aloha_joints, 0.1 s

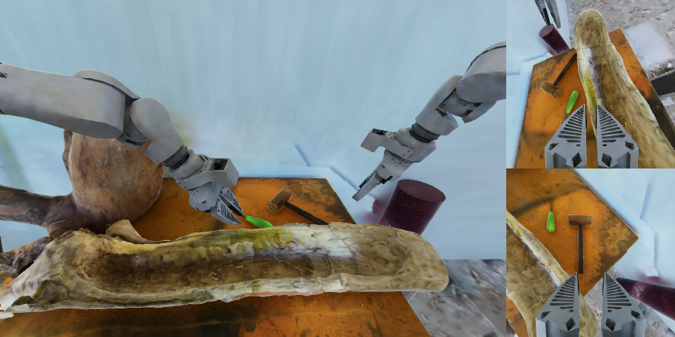R joints 83 -69 -156 -110 69 -53 31, 380 -343 206, 30 17 -94, 74 -66 12, 59. L joints -69 65 142 -139 -51 30 -32, 273 64 194, 18 -46 -87, -94 17 -29, 23. Base. Camera -117 24 581, 87 -1 -50, -1 -100 1
[-1.207, 1.139, 2.481, -2.425, -0.885, 0.523, -0.559, 0.19, 1.455, -1.199, -2.727, -1.927, 1.213, -0.926, 0.544, 0.49, 0.000, 0.000, 0.000]

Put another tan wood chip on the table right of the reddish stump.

[-1.186, 1.130, 2.444, -2.485, -0.988, 0.585, -0.450, 0.20, 1.455, -1.199, -2.727, -1.927, 1.213, -0.926, 0.544, 0.50, 0.000, 0.000, 0.000]
